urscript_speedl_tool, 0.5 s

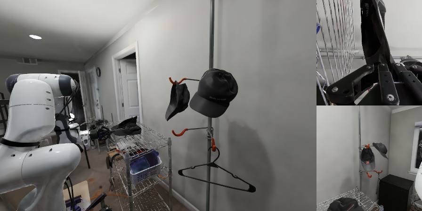R -384 340 879, 94 0 35, 0 -100 1, 8. Camera 444, -1 15 99, 100 4 0

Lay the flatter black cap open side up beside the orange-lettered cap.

speedl(in_tool([-0.001, -0.001, 0.000, 0.00, 0.00, 0.00]), a=5)
rq_move(254)
